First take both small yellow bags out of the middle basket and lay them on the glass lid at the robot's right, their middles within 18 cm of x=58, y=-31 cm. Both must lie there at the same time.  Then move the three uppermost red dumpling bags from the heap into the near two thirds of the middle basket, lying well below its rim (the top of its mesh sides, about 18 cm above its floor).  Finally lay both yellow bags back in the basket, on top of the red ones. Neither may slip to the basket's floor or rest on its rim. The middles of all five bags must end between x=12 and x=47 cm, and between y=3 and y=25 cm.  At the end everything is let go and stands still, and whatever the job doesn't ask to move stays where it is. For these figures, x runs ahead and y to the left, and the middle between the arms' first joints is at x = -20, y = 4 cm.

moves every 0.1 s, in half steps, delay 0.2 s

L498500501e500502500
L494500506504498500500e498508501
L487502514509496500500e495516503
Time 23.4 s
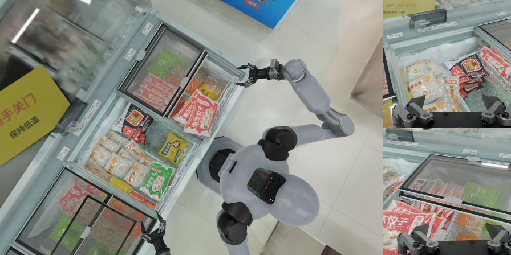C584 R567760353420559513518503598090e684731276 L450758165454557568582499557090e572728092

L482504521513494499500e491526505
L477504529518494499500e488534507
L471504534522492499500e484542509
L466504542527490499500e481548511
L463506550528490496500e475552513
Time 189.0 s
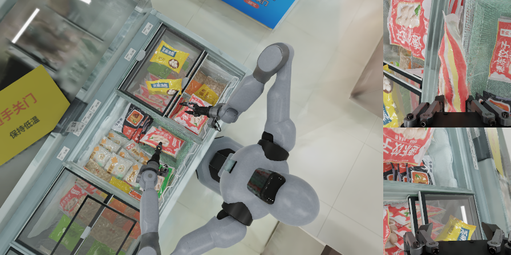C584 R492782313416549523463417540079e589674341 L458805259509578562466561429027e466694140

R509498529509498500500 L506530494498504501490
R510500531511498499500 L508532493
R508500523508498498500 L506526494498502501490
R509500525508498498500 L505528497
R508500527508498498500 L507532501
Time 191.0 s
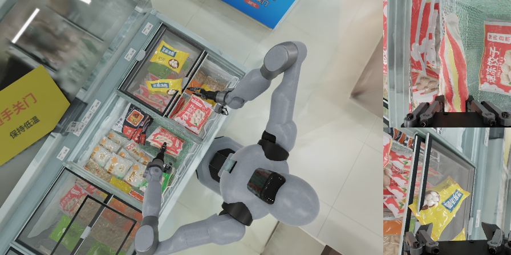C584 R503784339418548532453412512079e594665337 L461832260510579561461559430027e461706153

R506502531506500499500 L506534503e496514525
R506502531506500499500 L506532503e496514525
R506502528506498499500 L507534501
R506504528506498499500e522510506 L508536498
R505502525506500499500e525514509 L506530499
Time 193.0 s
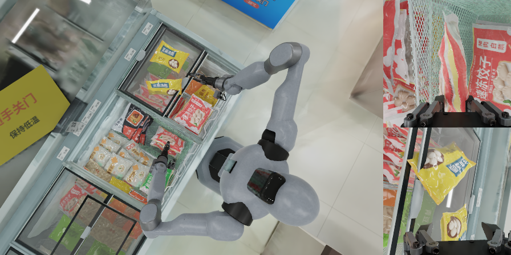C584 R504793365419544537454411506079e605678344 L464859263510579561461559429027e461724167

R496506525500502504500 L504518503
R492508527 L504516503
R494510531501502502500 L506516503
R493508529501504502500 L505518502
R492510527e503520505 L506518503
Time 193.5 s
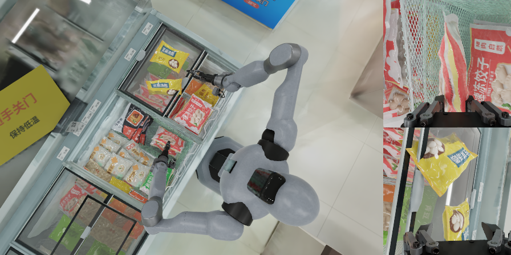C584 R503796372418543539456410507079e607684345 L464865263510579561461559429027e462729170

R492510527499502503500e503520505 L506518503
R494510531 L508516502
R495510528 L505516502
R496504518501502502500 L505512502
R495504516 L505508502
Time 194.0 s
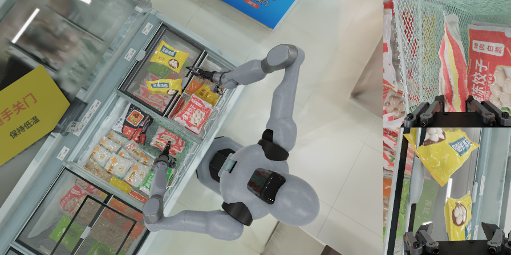C584 R501799378419542540458410509079e606688346 L465869264510579561461559429027e462731171

R494506519499502503500 L505508502
R494506522 L505508502
R494506519 L505508502
R494504517 L505508502
R495504516499502503500 L505508502
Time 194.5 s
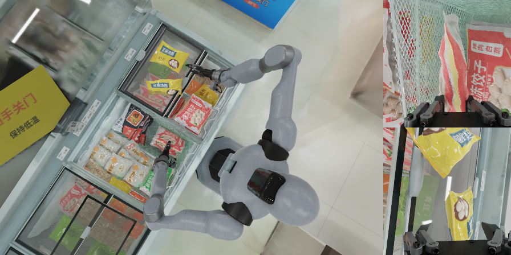C584 R501801382419541541459409510079e605690347 L464870264509579561461559429027e463733172

R494504515 L505506502
R496504514 L505506502
R495502512 L506506503
R495502512 L507506501
R496502509 L507504501
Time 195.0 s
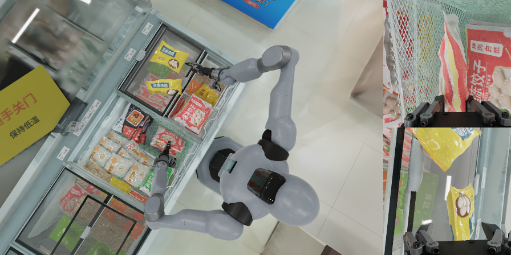C584 R500803386419541541460409510079e603692347 L464871264509579561461559429027e463734173

R496500509 L505504502
R496500509499502503500 L505506502
R495500507 L505506502
R497500504 L505506502
R496498502 L503508501
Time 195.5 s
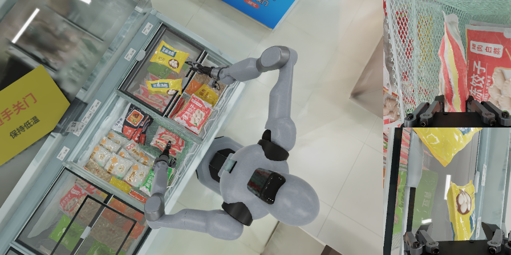C584 R499804388419540542460409511079e602693348 L465872264510579561461559429027e463734173

R496498502 L505508502
R497498499 L505508502
R497496499 L504508503
L504510503
L503510501
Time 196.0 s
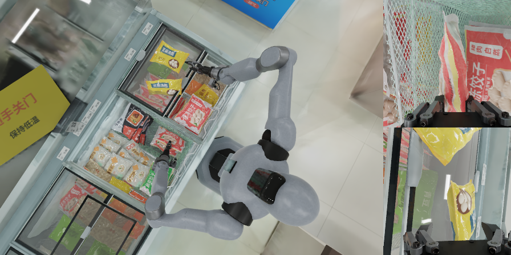C584 R499804389419540542461409511079e602693348 L465874264510579561461559429027e464736174

L504508500
L503504501
L503502501
L503502501
L504502500
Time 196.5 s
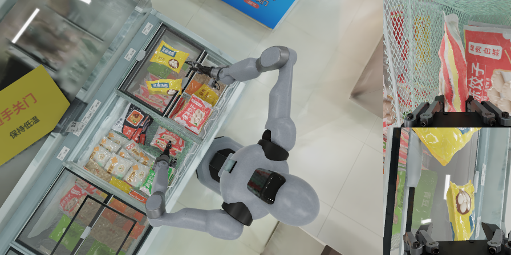C584 R499804389419540542461409511079e602693348 L465875264510579561461559429027e464737174

L504502500
L504502500
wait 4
R492506507 L501508502
R482512512 L500518504
R478516514501500497500 L499522503
R480518513 L498522501498500501490
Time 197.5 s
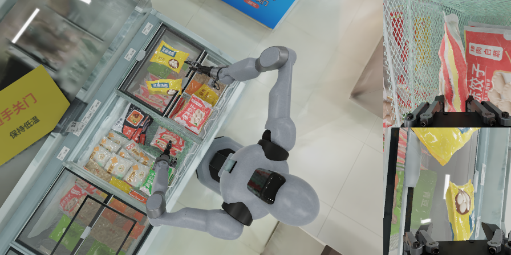C584 R498804389418540542461409511079e601694348 L466876265510579561461559430027e465738175

R480516513 L498522501
R478512514 L497516504496500502540
R476508515 L497510504495498503540
R475504516 L497510504496498505540
R476504515e491514500 L500510500496500505538
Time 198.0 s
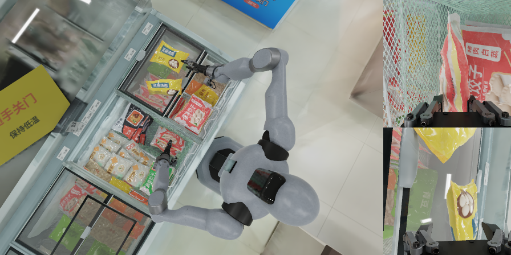C584 R492807393419541542460409511079e594696348 L465881266509580560460558429041e466741178

R476504515e494514501 L500510500495500503525
R476504515 L500510500495500503514
R476504515 L494516489492498507500
R475502513 L488520479490498510500
R476502515 L492522473488498511500
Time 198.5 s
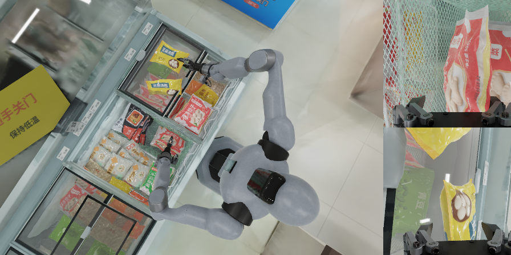C584 R485808396419541542460409511079e590699348 L464882267505582558459554427089e466742180

R476502515 L492524473485500510500
R485498510500500500460 L494520476487500509500
R496496505500500500460 L491518480490500510500
R499492503500500500460 L493518479491500509500
R499488503500500500460 L497516481490500508500
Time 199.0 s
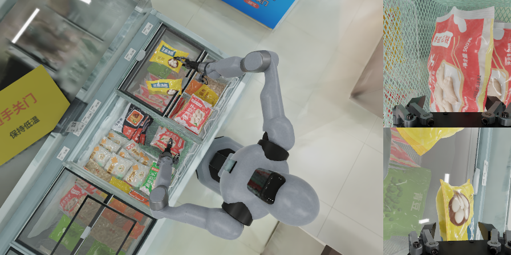C584 R480808399419541542460409511059e586700347 L461887263496587550456543421089e467742182

R501486502500500500460e515498503 L499514482489500506500
R500486504501500502460e517500502 L499514482491500505500
R497480504502502504460 L498514483491500505500
R496478502 L497514481490502503500
R496472500 L497512486490502503500
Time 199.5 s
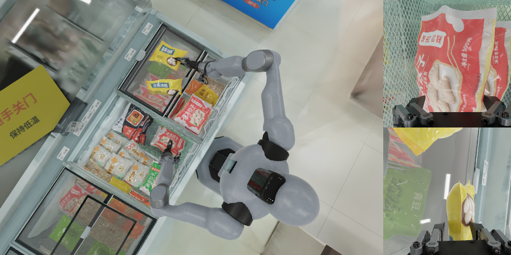C584 R481807399420542542459410511041e588699348 L459889260490589544455535418089e467742184

R496470502 L494510485491500505500
R496472502 L496508489493500504500
R496476502 L496508489495500503500
R497478504 L496508489495502503500
R499478503 L495508487495502503500
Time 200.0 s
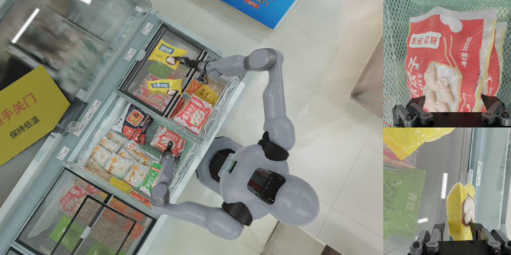C584 R480802398420541543459409512041e590697348 L459891258488591539454530416089e467742186

R499480503 L495508487495500503500
R499482503 L496506489495500503500
R499484503 L497506490495500503500
R500486504 L498506492
R499490503 L497506490494500501500
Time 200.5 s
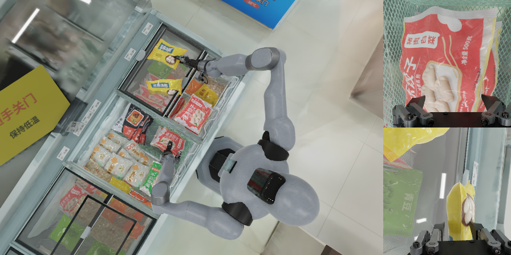C584 R480799397420541542459409512041e592695348 L458892257487592537453527416089e468743187

R500494504 L495508487493502504500
R500494504e510504501 L496506489
R498494505 L496506489495500503500
R498494505 L493506488495500503500
R499496503 L495504491
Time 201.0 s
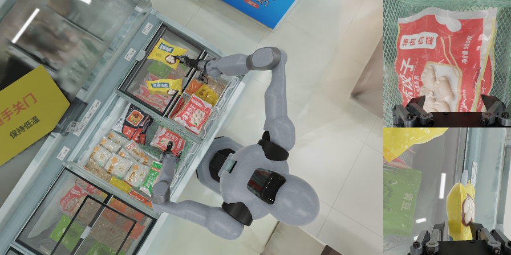C584 R480797397420541543459409511041e593694348 L457893255485593534453523415089e468743188

L496504489495500503500
L495506487493500504500
L497504490
L494506485494502501500
L492506482492500502500
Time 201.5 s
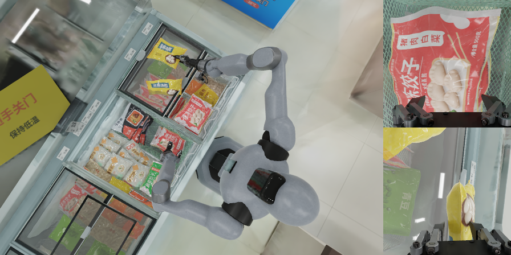C584 R480797398419541543460409511041e593694348 L457894255483594531453520414089e468743189

L491506484495500503500
L492504486495500503500
L491504484495500503500
L493504488e500504491
L493504488e500506491
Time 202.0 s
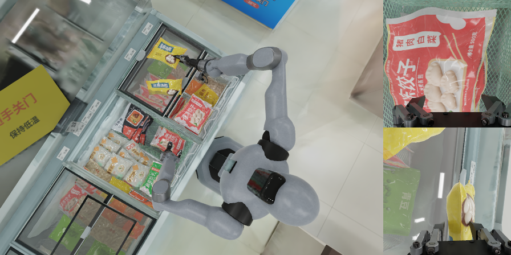C584 R480797398419541543460409511041e593695348 L456894254483594529452517414089e468743190

L498506488
L499506485
L497504486
L498504488
L500504491
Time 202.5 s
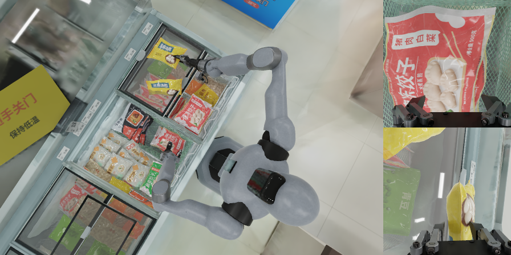C584 R480797398419541543460409511041e593695348 L456894254482594528452517414089e469743189

L500502496
hold
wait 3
L501460502
L502420504
L502392512
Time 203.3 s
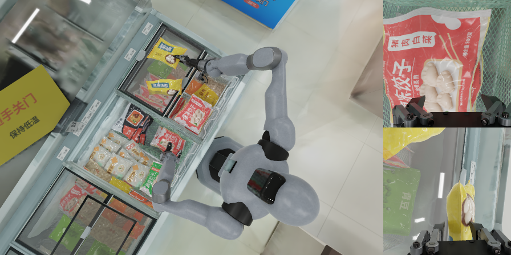C584 R480797398419541543460409511041e593695348 L456895252482595527452516414089e468743189

L507390512
L510386506
L507380505
L507378505e486398474
L509378504e490398474
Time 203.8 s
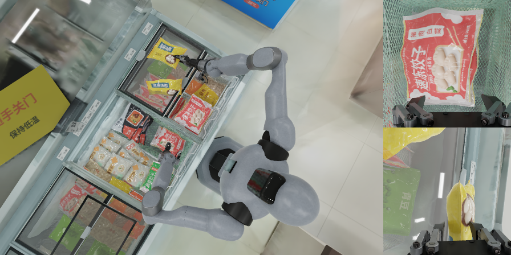C584 R480797398419541543460409511041e593695348 L455868252481595526453515413089e461722181

L506382506506498499500
L505386509511494494500
L504396516517486489500
L499398528523480487500
L500402530526478486500
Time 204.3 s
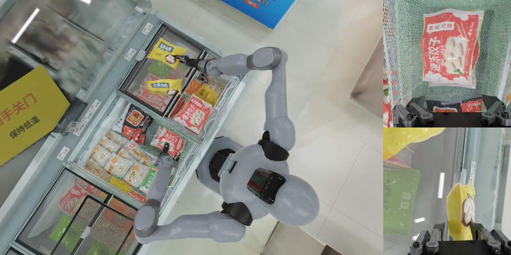C584 R480797398419541543460409511041e593695348 L456840252483594530457520412089e459702170

L502402529527476483500
L499404528527476483500
L499402530528478485500e520478437
L500402530527478483500e520480441
L498402529525476484500
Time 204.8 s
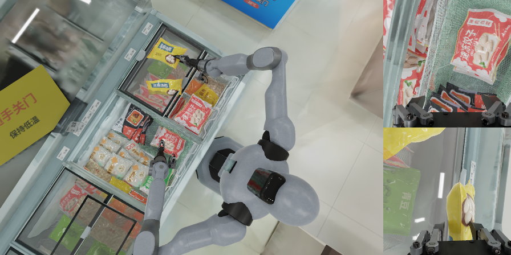C584 R480797398419541543460409511041e593695348 L456817257488588546481544412089e463695150

L498402529526476486500
L500402530528476485500
L499402528528476485500
L498402526526476486500
L499400528526478486500
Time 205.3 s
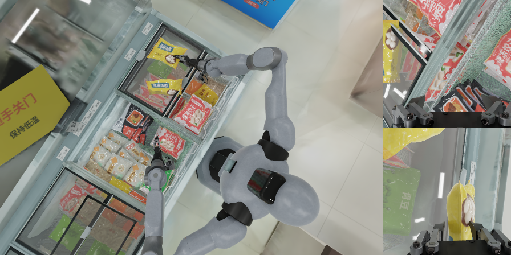C584 R480797398419541543460409511041e593695348 L455794262489577563509563423089e468693136

L499400528526478486500
L499438519516486491500
L502474508506498499500
L502494504
L502494504
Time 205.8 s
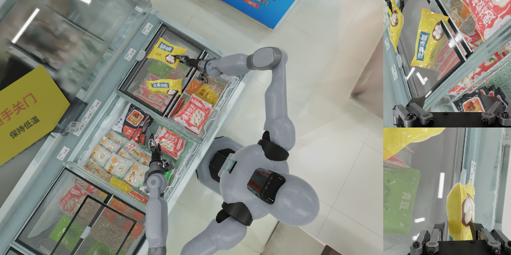C584 R480797398419541543460409511041e593695348 L454776267485567573529573439089e473694127

L500494504
L502494504
L502496504
L501496502
hold
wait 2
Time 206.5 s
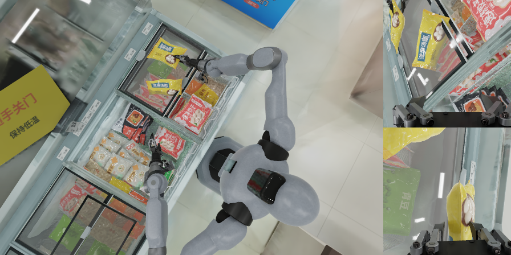C584 R480797398419541543460409511041e594694348 L454775267485566573528574439089e473694127

R495460475502498499490
R493420449502496499490
R483406418504488500490
R484420404510482497490e554462491
R488434395511478496490e552472492
R486432396512480498490
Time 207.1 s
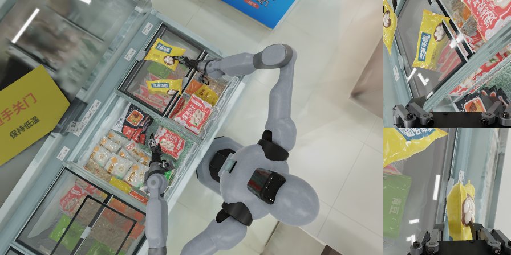C584 R478783387418541540457410505041e600686346 L454775267485566573528574439089e473694127

R482430393513478495490
R486432391513478495490
R485430394514478497490e532472487
R487434393513476495490e530476488
R486432396511478496490
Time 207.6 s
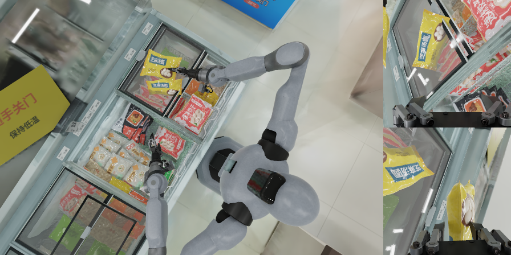C584 R476768365414540531454412488041e608677343 L454775267485566573528574439089e473694127

R485428394514478497490
R493458433510486497490
R498486476502494499490e506500499
Re506510503
hold
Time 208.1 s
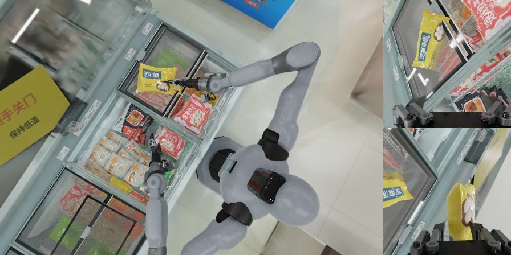C584 R473753342411541520455416470041e612670339 L454775267485566573528574439089e473694127

hold
hold
R497510486497498499490e492502502
R489538456486492499490e474508507
R484570413468484499490e452516513
R482596380453482498490e434530518
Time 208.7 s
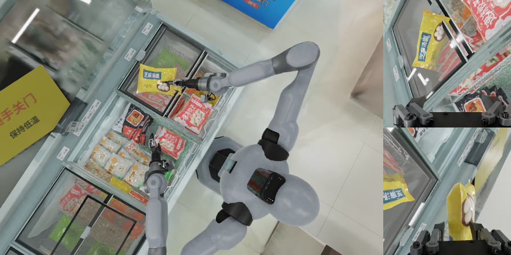C584 R473754341411541519455416471041e613671340 L454775267485566573528574439089e473694127

R483604361440484499490e420544521
R486598350430486502490e416560521
R489584360427494504490e417574518
R492574381425504505490e421582514
R495562407429512505490e431586508
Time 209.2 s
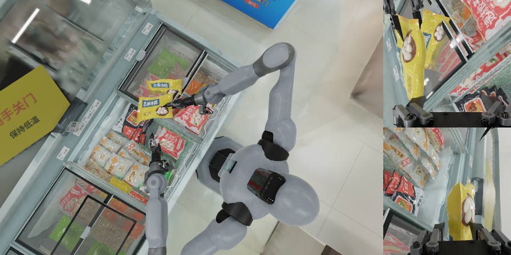C584 R468776307409539484459410512041e594682344 L454775267485566573528574439089e473694127

R498556435439516501490e447580504
R500542459453516501490e462566501
R501526477472510499490e478542498
R500510488488504500490e493518499
R498498496
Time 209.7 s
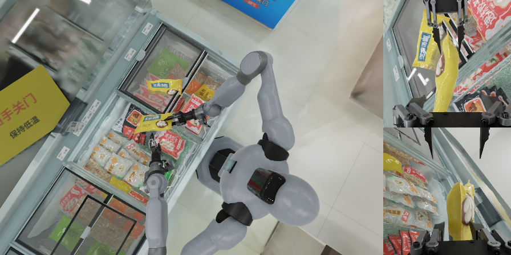C584 R466789289406525478466428560041e580700346 L454775267485566573528574439089e473694127

R498498496
hold
R500498496
R501498497
hold
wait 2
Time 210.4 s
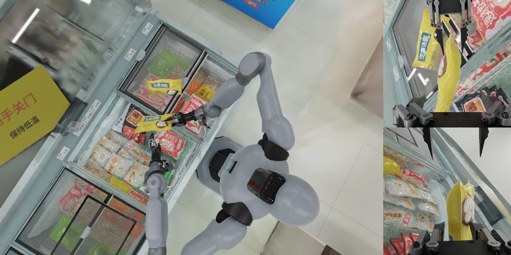C584 R466789289406524478467430563041e579702346 L454775267485566573528574439089e473694127

L499508510
L497516520502500499500
L496522525
L494522522501498497500
L495520523
L494522522501498497500
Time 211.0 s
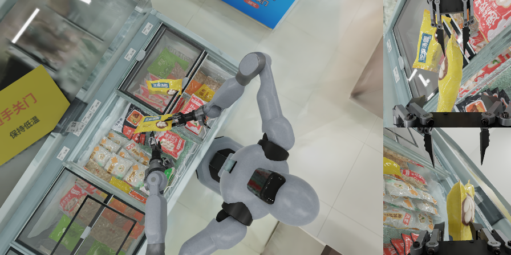C584 R466789288406524478467430563041e579702346 L454777270486566574528574440089e471694130

L495522523
L493520520
L495520521
L494522522
L495524523
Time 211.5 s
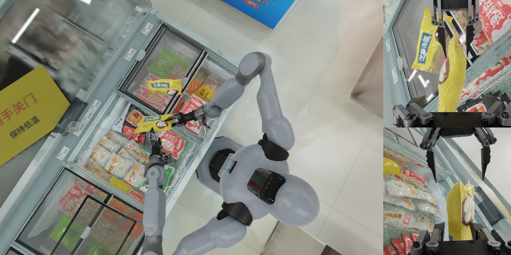C584 R466789288406524478467430563041e579702346 L453781276486565574530574440089e467695137

L494522522501500497500
L494522522
L492522523
L495524523
L495522521
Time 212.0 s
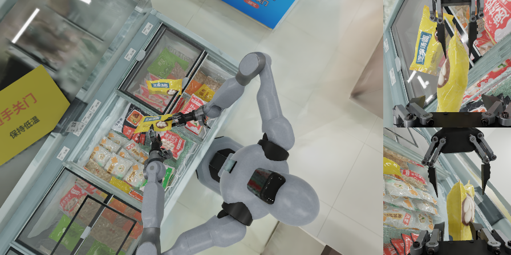C584 R466789288406524478467430563041e579702346 L452786282487565575530574440089e464697144

L495516512
L495510507
L497506504500498500460
L499502503500498500460
L501502502500500500460
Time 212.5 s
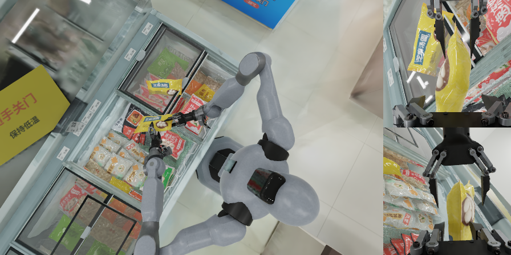C584 R466789288406524478467430563041e579702346 L451790285487565575531574440084e463698149

L504502503500500500460
L503504501500500500460
L503504501500500500460
L503502501500500500460
R499500498500500500540
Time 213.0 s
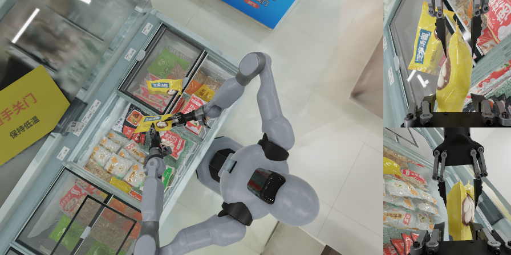C584 R466789288406524478467430563041e579702346 L451790286486565575531574441057e463698149

R499498498500500500540
R499500498500500500535
R502506499502500499516 L496496502
R503506501 L496494502
R503506501 L496494502
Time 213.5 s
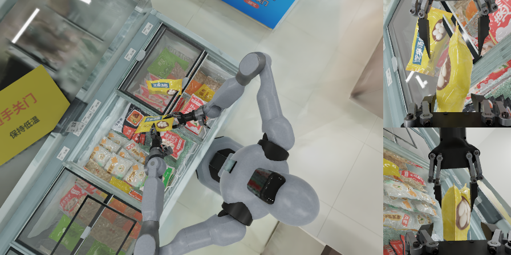C584 R466788288405524478468430563078e579702346 L452791285487566574531574440057e462699149

R503504501 L496494502
L496494502
R507502501 L498496501
R513498502
R520494507
R524490510 L499500498
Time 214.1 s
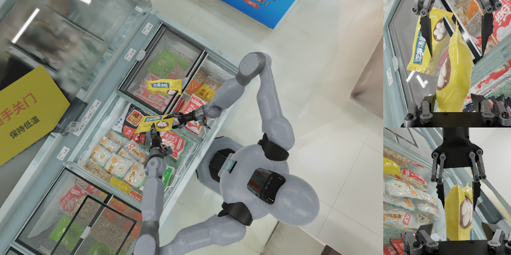C584 R467789288406524478467429563079e580701346 L452790286486566574531574440057e462699149

R527492508 L499500498500502500490
R529492507 L499502498
R527490508 L498504496
R527488508 L498506496498502501490
R527488508 L500506496
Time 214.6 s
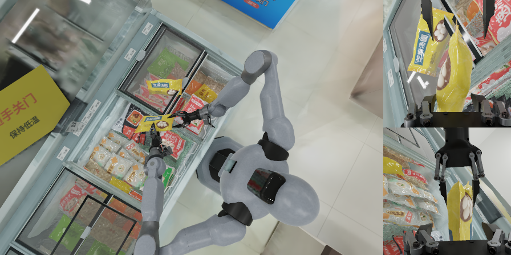C584 R474788290406524478467429563079e586700347 L452790286487565575530575441057e463699149

R522492506 L498506496
R518492508503498501500 L496514489496510505490
R522492511508496502500 L494522481493518508490
R524492514508498502500 L489526476493518508490
R518496513505500502500 L489520481495512507490
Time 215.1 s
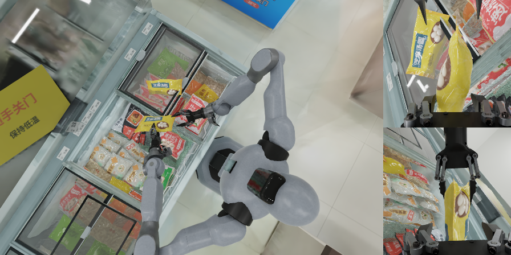C584 R480786291406524477467428561079e593698348 L452791285489566574524574438057e463698149

R517496514511498503500 L489520481495512507490
R520494519518494504500 L493522479493518508490
R520494523521494505500 L488526474491518509490
R516496521515498503500 L489520481495514507490
R516498521515496503500 L490520482495514507490
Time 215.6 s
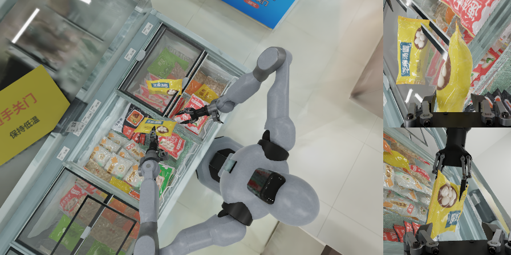C584 R485785295406525476466421551079e599695348 L450796280496569572509572432057e463697149

R518496520521494505500 L491522480493518508490
R517496527523494505500 L490524478493518508490
R519496526521494505500 L489522481494518510490
R520498528521496505500 L491524480494518510490
R519498526521496505500 L491522480493518508490
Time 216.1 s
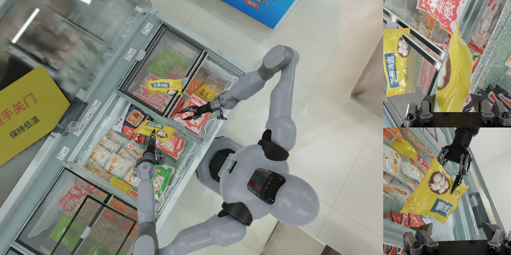C584 R490785299407526475467412534079e605693347 L448801275501572569492569428057e463696149

R519496526521494505500 L490524478493518508490
R517496527523494505500 L488522479494518510490
R518498529523494505500 L490524478494518510490
R519498526521494505500 L493526483495516507490
R518496529521496505500 L494526485494512506490
